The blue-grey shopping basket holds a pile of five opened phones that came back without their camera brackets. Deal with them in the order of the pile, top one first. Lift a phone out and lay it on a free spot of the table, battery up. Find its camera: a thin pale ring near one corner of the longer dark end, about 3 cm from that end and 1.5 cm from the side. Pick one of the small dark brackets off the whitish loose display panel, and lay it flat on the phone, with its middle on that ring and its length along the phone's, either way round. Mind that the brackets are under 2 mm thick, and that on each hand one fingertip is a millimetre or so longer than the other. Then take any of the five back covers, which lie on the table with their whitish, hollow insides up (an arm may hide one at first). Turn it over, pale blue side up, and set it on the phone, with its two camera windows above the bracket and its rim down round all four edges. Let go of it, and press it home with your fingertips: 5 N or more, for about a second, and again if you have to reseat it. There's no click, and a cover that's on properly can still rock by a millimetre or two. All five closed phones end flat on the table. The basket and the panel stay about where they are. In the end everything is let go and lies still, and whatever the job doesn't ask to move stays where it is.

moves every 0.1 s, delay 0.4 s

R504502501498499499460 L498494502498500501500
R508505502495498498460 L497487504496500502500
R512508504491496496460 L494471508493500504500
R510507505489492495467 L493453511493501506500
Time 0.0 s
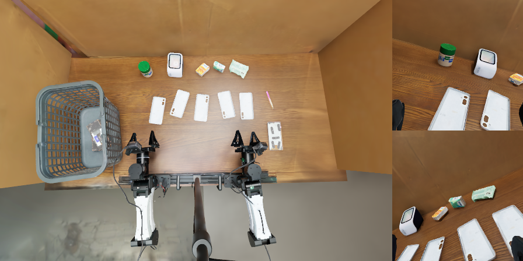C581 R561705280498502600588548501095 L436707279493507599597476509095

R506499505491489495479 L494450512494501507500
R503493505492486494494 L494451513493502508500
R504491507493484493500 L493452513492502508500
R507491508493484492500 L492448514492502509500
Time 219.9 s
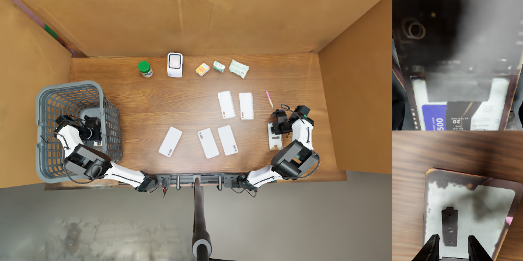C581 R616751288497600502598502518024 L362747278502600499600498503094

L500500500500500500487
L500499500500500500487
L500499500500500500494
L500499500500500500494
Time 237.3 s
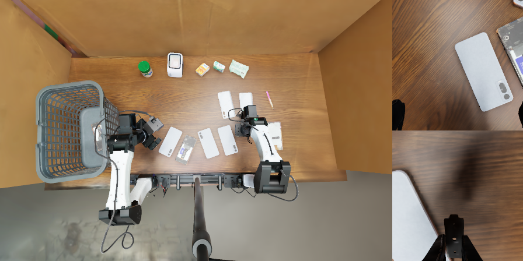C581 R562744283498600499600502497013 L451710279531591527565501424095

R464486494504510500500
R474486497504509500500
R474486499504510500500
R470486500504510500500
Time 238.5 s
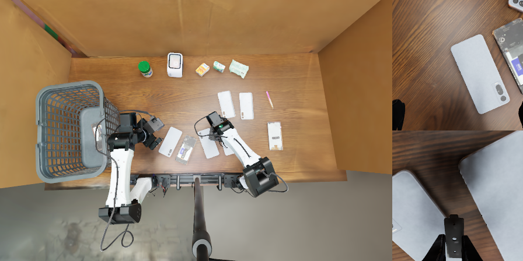C581 R528744277499600498598501482013 L452710279533591525565498424095

R458485503504509502500
R468485504504508502500
R469485503503509502500
R465484503503509502500
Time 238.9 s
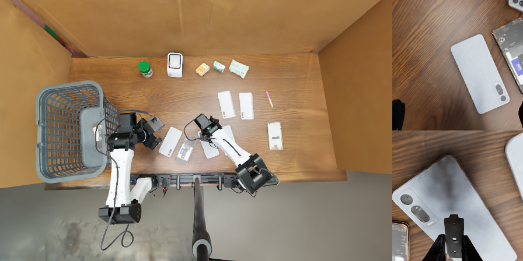C581 R516744275499600498597501477013 L452710279533591525565498424095

R456484502503508503500
R467484503503507503500
R469487503503508503500
R469488503503508503500
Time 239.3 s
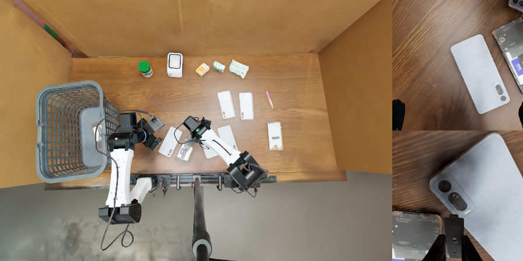C581 R505745274499600498596500472013 L452710279533591525565498424095

R468489502503506503500
R476494502503505502500
R483496504503505502500
R487497506503504502500
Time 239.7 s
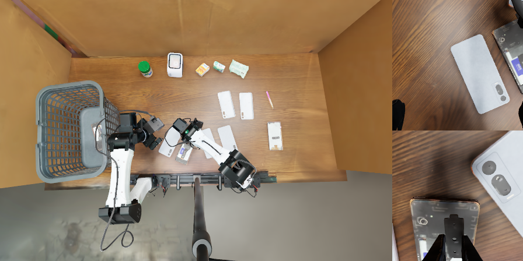C581 R494745273499600498594501467013 L452710279533591525565498424095

R489496508503503503500
R490494509504502504500
R492493509504501504500
R494494507504501504500
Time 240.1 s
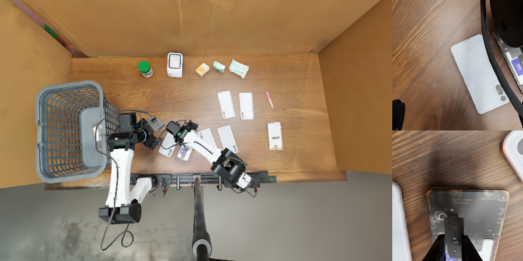C581 R488749271500600497593499463013 L452710279533591525565498424095

R497496505503501502500
R500499503
R501499502
R502496502
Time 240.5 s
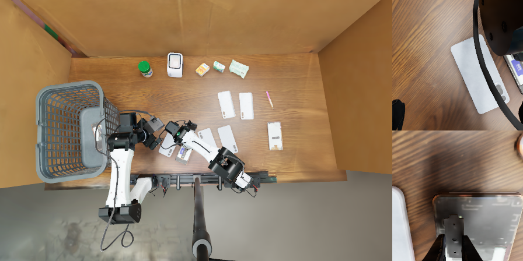C581 R486751272498600498592501462013 L452710279533591525565498424095

R501493502
R501492502
R501492502
R501492502
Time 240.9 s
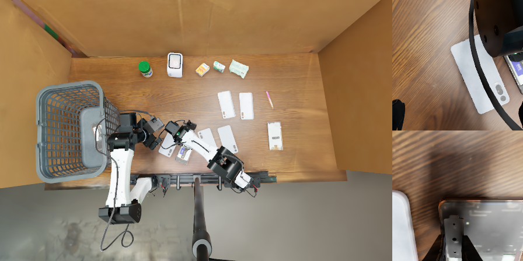C581 R485753273498600499592502461013 L452710279533591525565498424095

R501492503
R501492503
R500492503
R500492503
R500492503
R500493502
R500496501
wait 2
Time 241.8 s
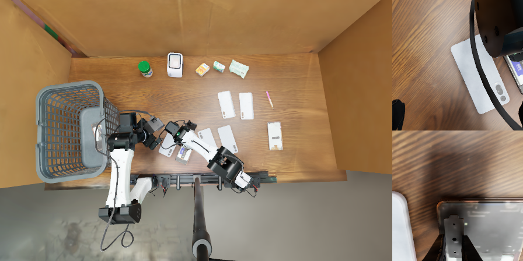C581 R485753273498600500592502461013 L452710279533591525565498424095

hold
R501503500
R501505500499500499500
R503507499
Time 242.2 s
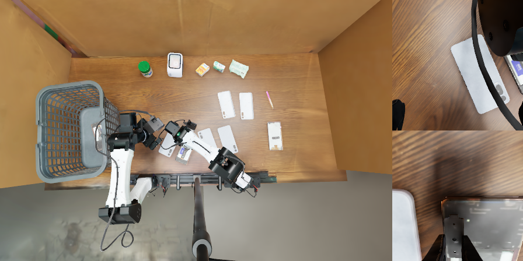C581 R485751273497600501592503461013 L452710279533591525565498424095

R503509499499500497500
R503510499499500497500
R503511499498500497500
R502512499498500497500
R502513499498500497500
R502513499498500498500
R502513499498500497500
R503513498498500497500
R502513498498500497500
R502513498498500497500
R502511498498500498500
R501507499
R500502500
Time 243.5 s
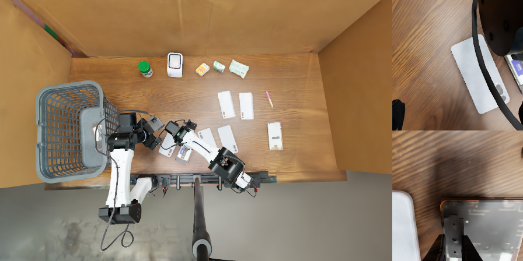C581 R485752274498600501592503461013 L452710279533591525565498424095

R499502500
hold
hold
R499501500500500500514
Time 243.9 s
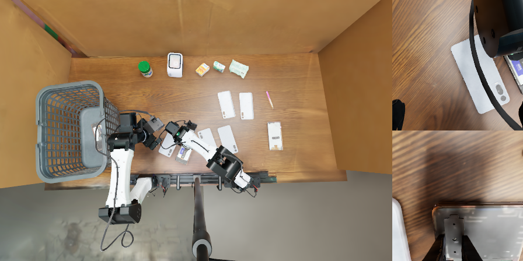C581 R486754273500600499592500461013 L452710279533591525565498424095

R499501500500500500508
hold
hold
hold
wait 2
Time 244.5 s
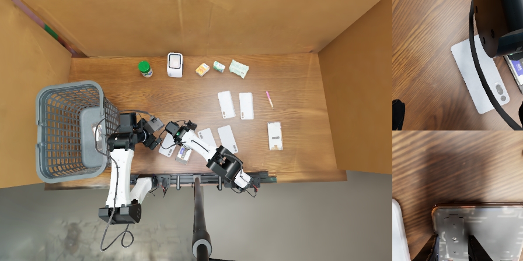C581 R486754273500600500592500461023 L452710279533591525565498424095

R498493501501500502500
R496486503502500504500
R494478504504500505500
R492471505505500507500
R492471505505500507500
R493472505505500507500
R493475505504500506500
R494478504504500505500
R495479504503500505500
R495479504503500505500
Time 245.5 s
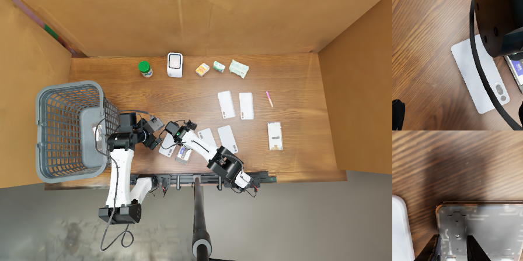C581 R486753273499600500592501461022 L452710279533591525565498424095

R495481503503500505500
R497487502502500503500
R499494501
hold
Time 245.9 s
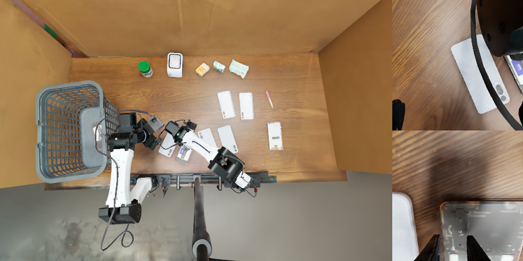C581 R485751274497600502592503461022 L452710279533591525565498424095

hold
hold
R509492508500497500540
R518484517500494499540
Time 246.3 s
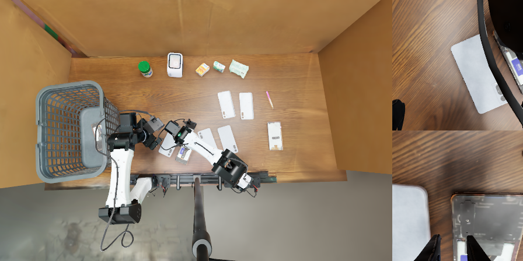C581 R484747275493600504592508461022 L452710279533591525565498424095

R526484525500491500540
R528487532501489501534
R530492531500487501523
R521496521500488500507
R520496521500487501500
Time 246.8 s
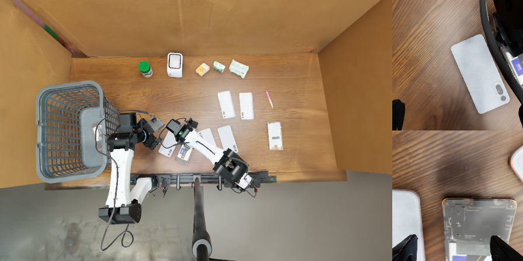C581 R488746276495600503593505462066 L452710279533591525565498424095

R523496523500486500500
R528495528500486500500
R521496523500488500500
R521498522500487500500
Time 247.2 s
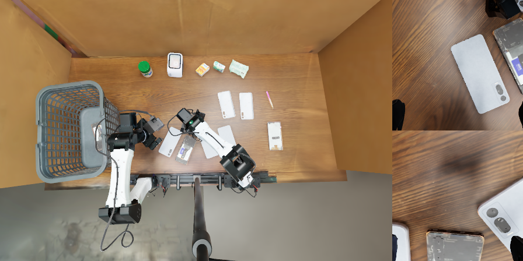C581 R498744286496600503595505469094 L452710279533591525565498424095

R524500523499487500500
R530502527498486499500
R523505521498488499500
R522509521498487499500
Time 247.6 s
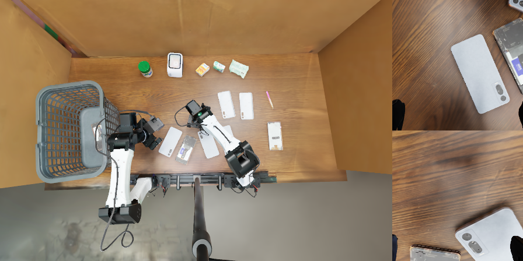C581 R506742294496600503597505478094 L452710279533591525565498424095

R525511521496487498500
R531511526496486498500
R524511521497489498500
R523511520497488498500
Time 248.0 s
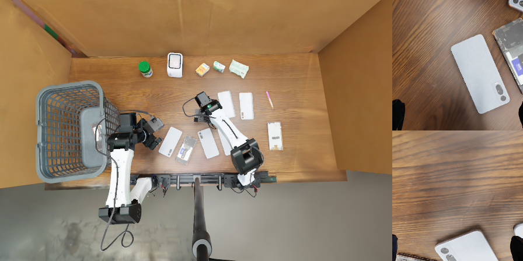C581 R515739302495600504599505487094 L452710279533591525565498424095

R525510522497487498500
R531510527497486498500
R526512521497489498500
R526512521497488498500
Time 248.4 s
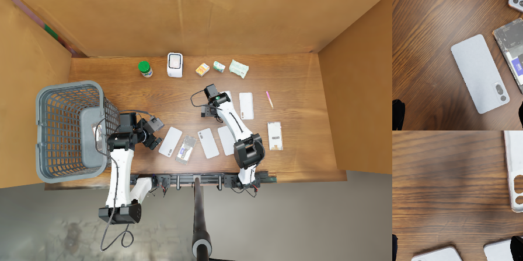C581 R524739309496600503600504495094 L452710279533591525565498424095

R525512520497488498500
R525512522497488498500
R525512518497490498500
R518513513497491498500
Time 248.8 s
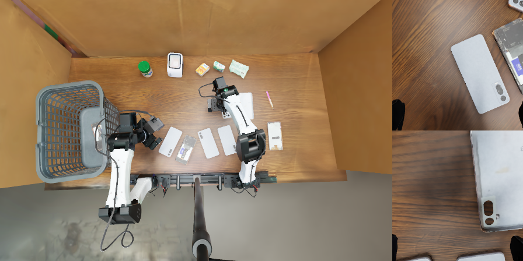C581 R533738317497600502600503504094 L452710279533591525565498424095

R514516510497492498500
R512519508497493498500
R512521507496494498500
R511520505496496498500
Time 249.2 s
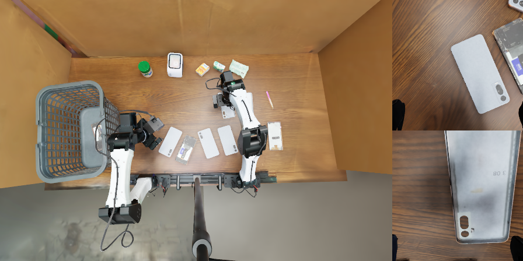C581 R540738323497600501599502512094 L452710279533591525565498424095

R510519505497496498500
R510518505497496498500
R510518505497497499500
R510518504497497499500
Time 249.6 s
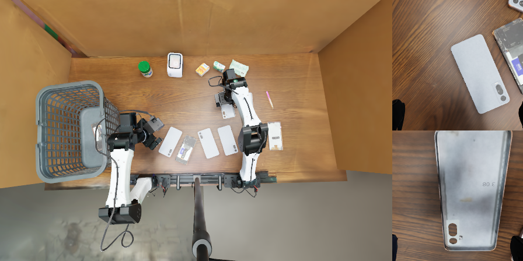C581 R543739326498600501598502518094 L452710279533591525565498424095

R507517502496498499500
R505516502497498499500
R503515501497498499500
R504515499496498499500
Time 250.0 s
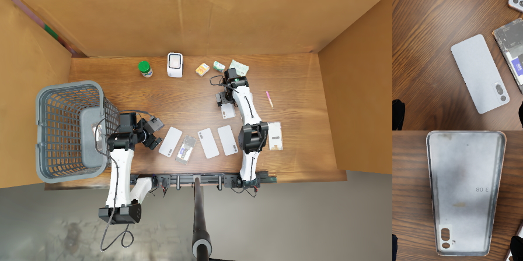C581 R545741327499600501598501520094 L452710279533591525565498424095

R504515499496499499500
R503515500497499499500
R503513499
R503507499
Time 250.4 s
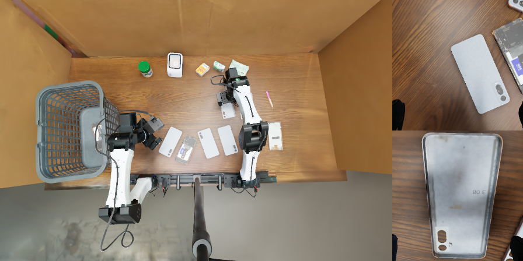C581 R546741328499600501598501521094 L452710279533591525565498424095

R502503499
R501502499
hold
hold
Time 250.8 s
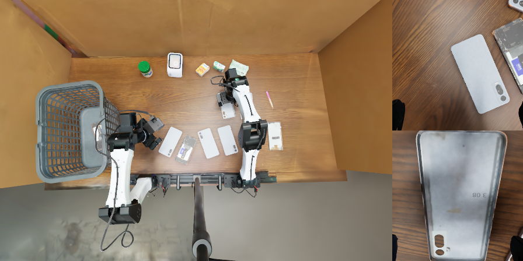C581 R546744328499600499598501522094 L452710279533591525565498424095

hold
hold
hold
hold
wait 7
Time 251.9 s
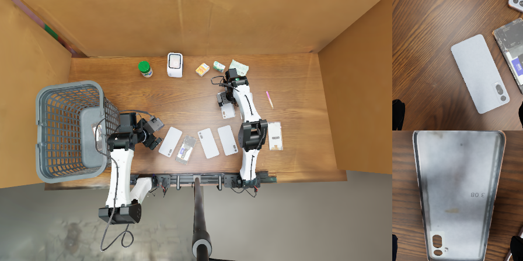C581 R547745328499600498598501522094 L452710279533591525565498424095

hold
R500501501
R500504503
R500510505500501500500
R500515507500502500500
R500517507
R500514507
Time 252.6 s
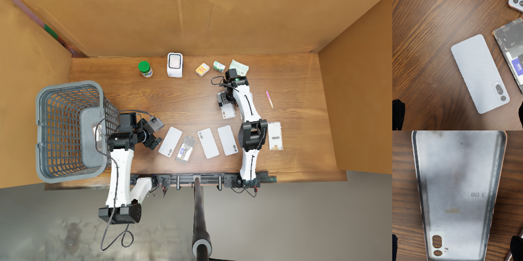C581 R547745328500600498598501522094 L452710279533591525565498424095

R500508505500502500500
R500507504
R500506505
R500505505
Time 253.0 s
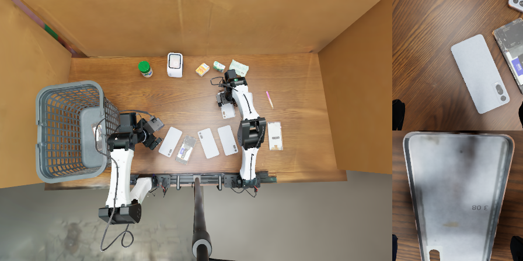C581 R546750329500600498598501522094 L452710279533591525565498424095

R501507502
R501508501
R501509500
R501507499
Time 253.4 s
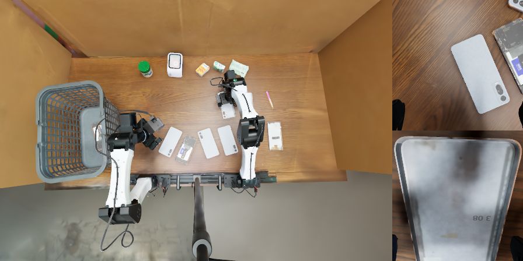C581 R546753330500600498598501521094 L452710279533591525565498424095

R501505499
R501503499
R501503499
R501502500
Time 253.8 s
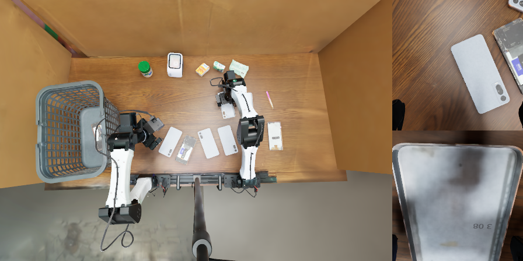C581 R546755331499600499598501521094 L452710279533591525565498424095

R501502499
hold
hold
hold
R501500500500501500495
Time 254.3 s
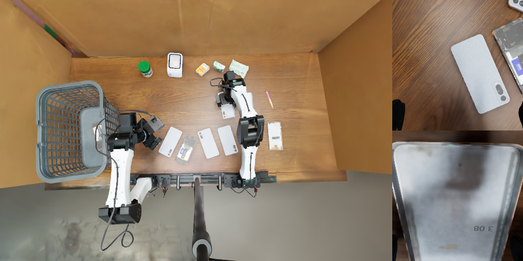C581 R546755330499600498598501521094 L452710279533591525565498424095

R501500500500501500495
R501500500500500500492
R500500500500500500492
R500500500500500500492
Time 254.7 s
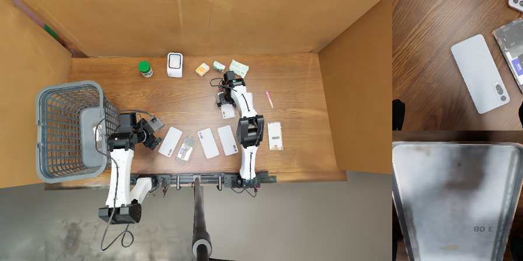C581 R546756330499600498598501520093 L452710279533591525565498424095

R500500500500500500492
R500500500500500500492
R500500500500500500495
R500500500500500500495
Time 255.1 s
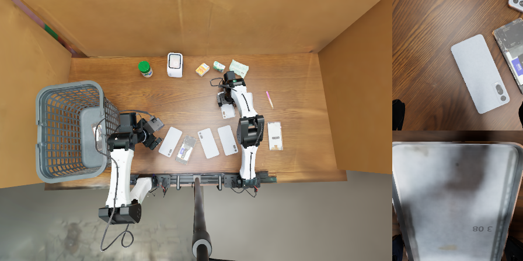C581 R547756330499600498598501519083 L452710279533591525565498424095

R500500500500500500506
hold
hold
hold
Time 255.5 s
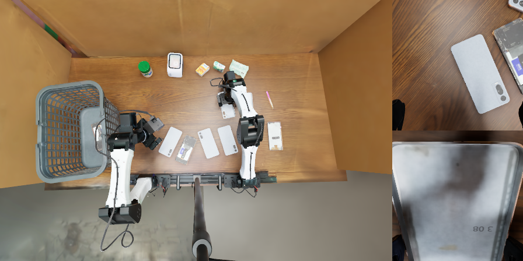C581 R547756330499600498598501519081 L452710279533591525565498424095

R499491503502500500500 L501500500500499499500
R499482505505500501500 L502500500500498498500
R499473505505500501500 L505499500498495494500
R499464504504500501500 L508498499497492491500
R497452502508497502500 L512497499496489487500
R494441504513494503500 L514496498496487485500
R490440499518489505500 L515497498495487483500
R485448494521484507500 L515499496494487482500
R483460485520480507500 L515501495492487481500
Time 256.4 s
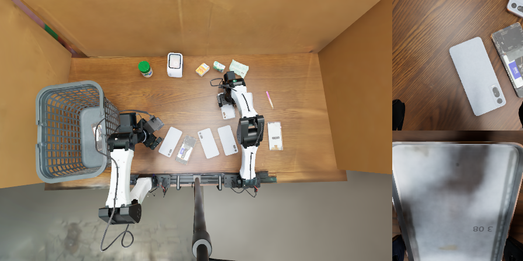C581 R547755329500600496598501519081 L453710279535590526568494427095

R481467480519479507500 L516501494492487481500
R478469479518477507500 L516500495492488481500
R475467479519476508500 L516500494492489481500
R474466480520476508500 L516500495491490480500
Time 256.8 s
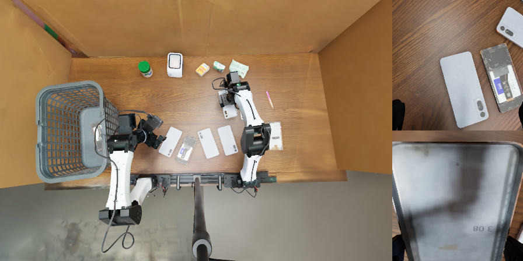C581 R547743328497599512596500527081 L456707280544585528575483436095

R474467479520476508500 L517499494491490480500
R474468479520476508500 L517499494491491479500
R474469478519475508500 L517498494491491479500
R474469478519475508500 L518498494490492479500
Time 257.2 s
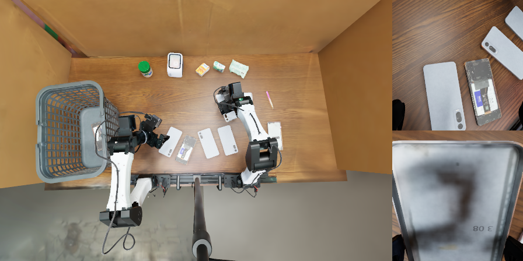C581 R543738322488595529590498544081 L460706279554579529577468445095

R474469478520475508500 L518498493490493479500
R473469477521475508500 L518498493489494479500
R473469476520475508500 L518498493489495479500
R473470476520475508500 L518498493488496478500
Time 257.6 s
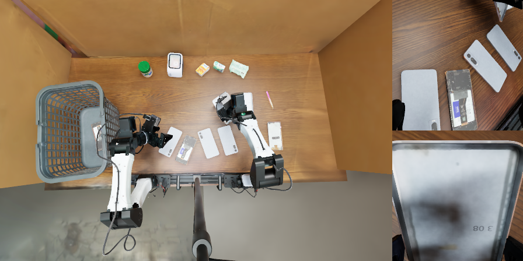C581 R539733316476587544580493559081 L465705279564571530575452454095

R474470476521475508500 L519497492488496478500
R475470475521475508500 L519496491487497479500
R475470474521474507500 L519496490486498479500
R475470474521474507500 L520497490486500479500
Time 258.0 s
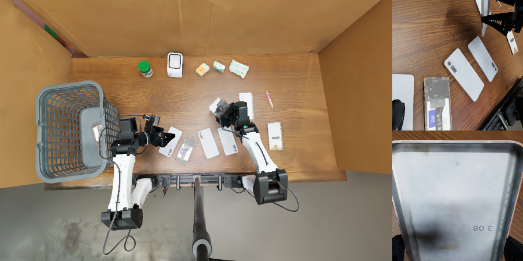C581 R534728310461575553568484572081 L469703279574561530568436463095

R476471473521475508500 L520497490485500479500
R477471473521475508500 L520497489484501480500
R478471472521475508500 L519497489483502480500
R479471472521475508500 L519497488482503481500
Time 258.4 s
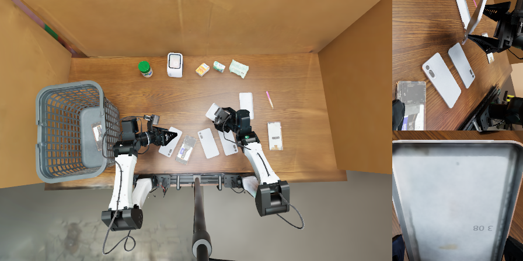C581 R528723303445562557553473580081 L473701279582549529556422472095

R479472471521476508500 L519498488481503481500
R479472470521476508500 L518499488480504482500
R480473469521476507500 L517500488478504482500
R481473468521475507500 L517500488478505483500
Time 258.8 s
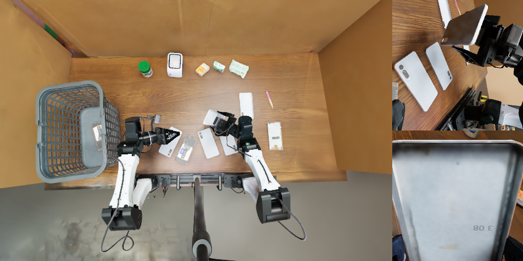C581 R523717297430547554538460583081 L478699278590537525542412480095

R481473468522475507500 L517502487475505484500
R482473467522475508500 L516503487473506486500
R482475466521476507500 L514504487472506487500
R482477465520476507500 L513506488473506488500
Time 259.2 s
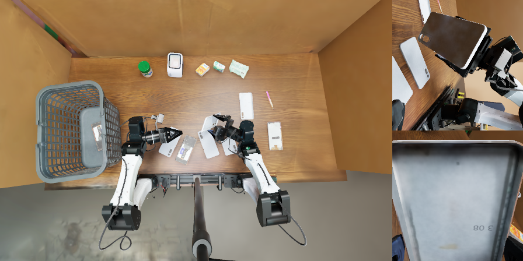C581 R518712290418532547525445580081 L483697278595524520527405487095

R483478466519476507500 L512508488472506490500
R482480465518475506500 L511510488471506491500
R482484464517475505500 L510510489473506493500
R484485465517476505500 L509511489473505494500
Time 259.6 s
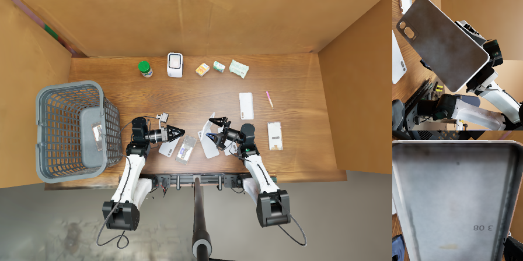C581 R514706284408517535514430570081 L487694277598513514513401497095

R486487469515479505500 L507511491475505496500
R489490472511482504500 L506512492477504497500
R492494478506487502500 L504512493482504498500
R494495481504488501500 L504512493485503499500
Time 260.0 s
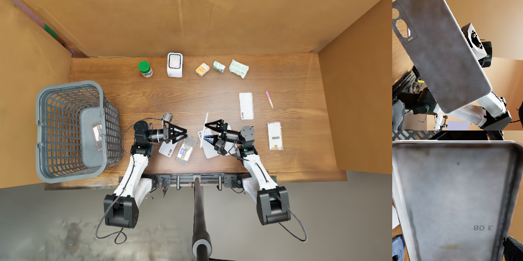C581 R509699277402505518506417555081 L491692276600505508504401510095

R494494483505489502500 L504512493486503499500
R493492484506489502500 L504511494489503499500
R493493484505490502500 L504512494488503499500
R494492484505490502500 L503513494488503499500
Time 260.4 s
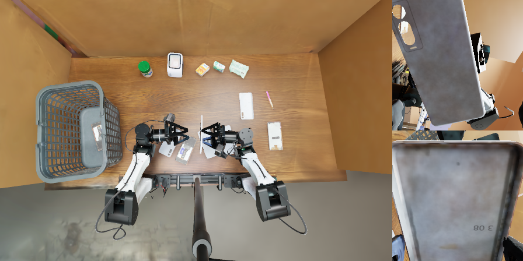C581 R506697272400500505502411545081 L492692275600502505501403523095

R494493485505490501500 L504512494489503499500
R495495488502492500500 L503513494489502500500
R497495490502494500500 L502513494490502500500
R497494493502495500500 L501512495493502501500
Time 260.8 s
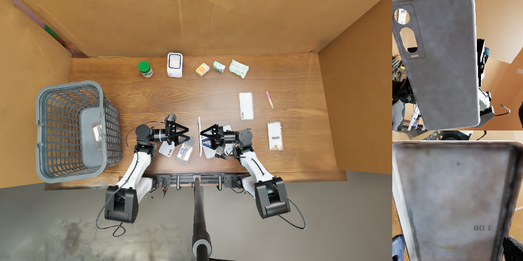C581 R505695269400497498501407538081 L493692275600500503499404527095

R497494494502496500500 L501512495494502501500
R497494494502496501500 L501510495495501501500
R497493494503496501500 L501508496
R498495496501497500500 L501506497
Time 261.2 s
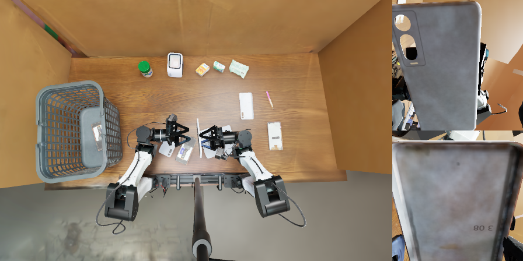C581 R504695267400497493500407537081 L494692275600499502499405532095

R499496498 L500504499
R499494500503499501500 L500502500
R499493500504500501500
R500495500
